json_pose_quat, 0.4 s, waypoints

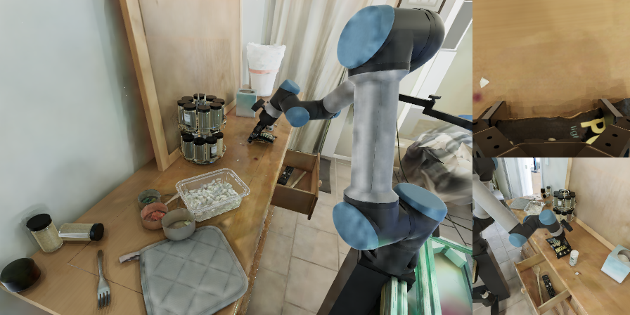R 581 -294 317, 47 3 -88, 6 -100 0, 85. Camera 231 607 806, 36 -76 -54, -89 -46 6
{"arm": {"position": [0.581, -0.294, 0.317], "rotation": [0.009, -0.970, -0.030, -0.241], "gripper": 0.085}}

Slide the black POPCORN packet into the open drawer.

{"arm": {"position": [0.552, -0.297, 0.320], "rotation": [0.008, -0.970, -0.026, -0.241]}}
